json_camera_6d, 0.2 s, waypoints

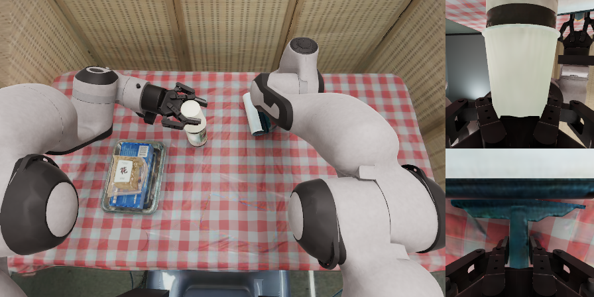R 201 -139 956, 0 36 93, -17 -92 35, 25. L -66 -102 737, 96 27 1, 25 -90 36, 50. Camera 863, 0 -36 -93
{"right": {"position": [0.201, -0.139, 0.956], "rotation": [-0.985, 0.160, -0.061, -0.172, -0.920, 0.352], "gripper": 0.025}, "left": {"position": [-0.066, -0.102, 0.737], "rotation": [-0.104, 0.347, 0.932, 0.253, -0.897, 0.362], "gripper": 0.050}}

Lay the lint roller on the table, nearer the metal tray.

{"right": {"position": [0.199, -0.136, 0.954], "rotation": [-0.987, 0.152, -0.060, -0.163, -0.918, 0.360], "gripper": 0.000}, "left": {"position": [-0.066, -0.102, 0.743], "rotation": [-0.104, 0.334, 0.937, 0.270, -0.897, 0.350], "gripper": 0.050}}
